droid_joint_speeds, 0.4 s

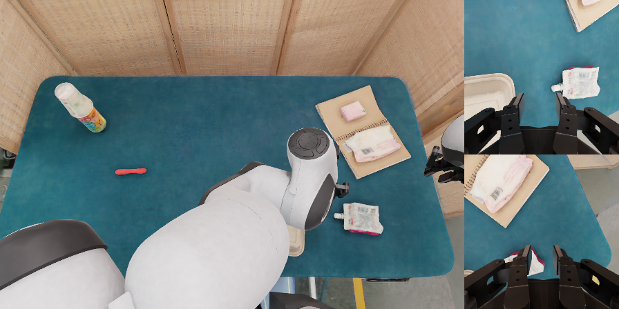R joints -15 -5 -18 -135 -2 131 -50, 411 -514 221, 0 0 -100, -43 -90 0, 28. L joints -61 20 8 -123 -40 152 -59, 360 -255 128, -5 -36 -93, -9 -93 36, 40. Camera 179 -18 864, 36 2 -93, 7 -100 1

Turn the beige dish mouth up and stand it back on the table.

[0.00, 0.00, 0.00, 0.00, 0.00, 0.00, 0.00, 0.67, -0.40, -0.29, 0.24, -0.34, 1.00, -0.26, -1.04, 0.53]
